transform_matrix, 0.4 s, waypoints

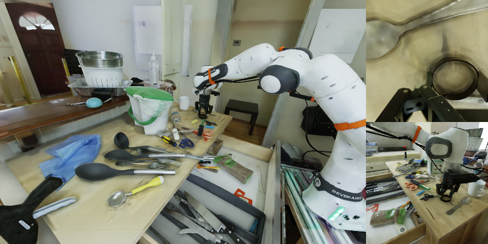R 582 -440 9, -2 0 -100, -89 46 2, 60. Camera 473 542 440, 22 -87 -44, -96 -27 5
matrix: -0.464 -0.886 -0.019 0.582 -0.886 0.464 -0.001 -0.440 0.010 0.016 -1.000 0.009; gripper: 0.060

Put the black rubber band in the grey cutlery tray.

matrix: -0.462 -0.887 -0.015 0.582 -0.887 0.462 0.000 -0.438 0.007 0.013 -1.000 0.068; gripper: 0.020
